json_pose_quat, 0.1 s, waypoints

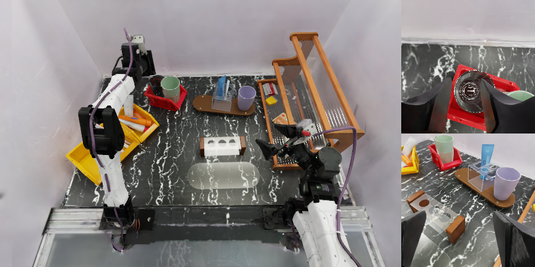R 244 -212 227, 79 61 5, 61 -79 0, 90. L 617 258 192, 89 -5 -46, 0 -99 11, 36. Camera -123 11 849, 51 2 -86, 0 -100 -2
{"right": {"position": [0.244, -0.212, 0.227], "rotation": [0.231, -0.652, -0.222, -0.687], "gripper": 0.090}, "left": {"position": [0.617, 0.258, 0.192], "rotation": [0.048, 0.853, 0.029, 0.519], "gripper": 0.036}}

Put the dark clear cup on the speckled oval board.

{"right": {"position": [0.244, -0.212, 0.226], "rotation": [0.231, -0.652, -0.221, -0.687]}, "left": {"position": [0.614, 0.261, 0.174], "rotation": [0.046, 0.860, 0.031, 0.507], "gripper": 0.037}}
